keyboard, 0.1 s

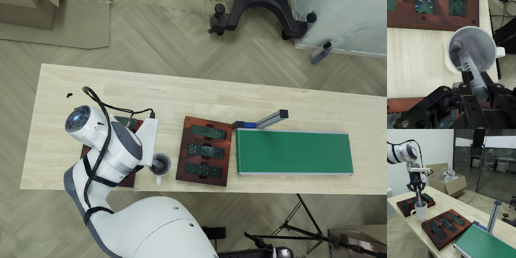R -13 828 67, 42 89 -17, -13 -13 -98, 21. Camera 1004, 18 96 20, 98 -18 0

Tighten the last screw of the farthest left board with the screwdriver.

> x21
